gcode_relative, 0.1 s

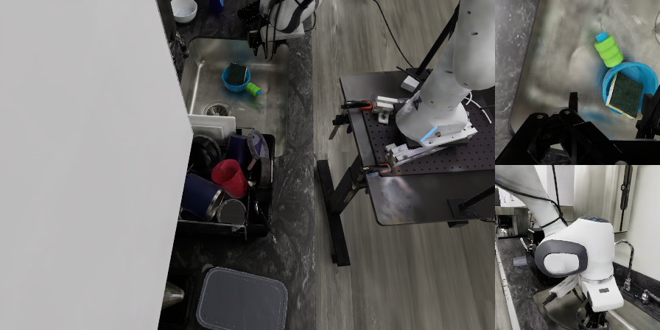R 475 -321 67, 10 -4 -99, 98 18 9, 65. Camera 598 572 926, -3 -46 -89, -100 7 0

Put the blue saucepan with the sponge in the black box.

G91 G1 X4.8 Y2.7 Z-11.8 A0.2 B0.7 C4.1 S65.8
